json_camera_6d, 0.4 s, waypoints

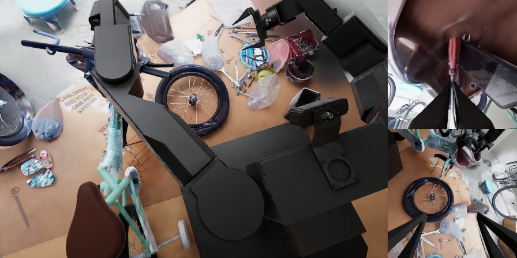R 179 -358 750, -83 28 49, -45 -85 -28, 95. L -332 -304 754, -28 24 93, -10 96 -28, 8. Camera 1075, 0 -31 -95
{"right": {"position": [0.179, -0.358, 0.750], "rotation": [-0.336, 0.448, -0.828, -0.452, -0.848, -0.276], "gripper": 0.095}, "left": {"position": [-0.332, -0.304, 0.754], "rotation": [0.955, 0.169, 0.245, -0.097, 0.956, -0.278], "gripper": 0.008}}

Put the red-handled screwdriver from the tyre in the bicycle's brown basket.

{"right": {"position": [0.178, -0.358, 0.750], "rotation": [-0.335, 0.449, -0.828, -0.452, -0.848, -0.276], "gripper": 0.095}, "left": {"position": [-0.329, -0.304, 0.760], "rotation": [0.957, 0.165, 0.238, -0.097, 0.957, -0.272], "gripper": 0.000}}
